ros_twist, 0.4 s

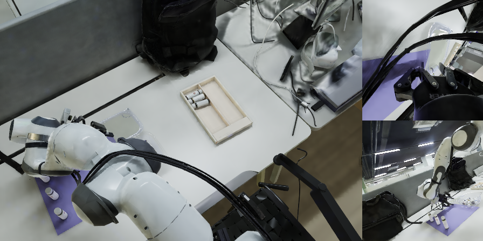R 648 5 38, -25 -72 -65, 14 -69 71, 48. Camera 37 102 1117, 41 -30 -86, -59 -81 0

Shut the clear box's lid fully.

twist: {linear: {x: 0.000, y: -0.001, z: 0.050}, angular: {x: -0.27, y: -0.58, z: -0.32}}
gripper: {position: 0.048}
